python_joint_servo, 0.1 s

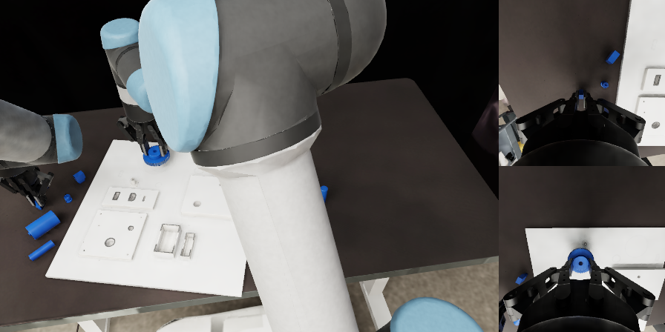R joints -158 -58 92 -124 -90 38, 554 122 65, 0 0 -100, -27 -96 0, 31. L joints -180 -73 123 -140 -90 14, 476 383 33, 0 0 -100, -25 -97 0, 9. Camera -127 -14 708, 67 -8 -74, -15 -99 -2
right.servo_j([-2.754, -1.004, 1.600, -2.167, -1.573, 0.659])
right.gripper.move(0.031)
left.servo_j([-3.146, -1.279, 2.151, -2.447, -1.571, 0.251])
left.gripper.move(0.009)

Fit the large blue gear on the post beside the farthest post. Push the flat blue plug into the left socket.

right.servo_j([-2.754, -1.001, 1.601, -2.170, -1.573, 0.660])
right.gripper.move(0.000)
left.gripper.move(0.000)
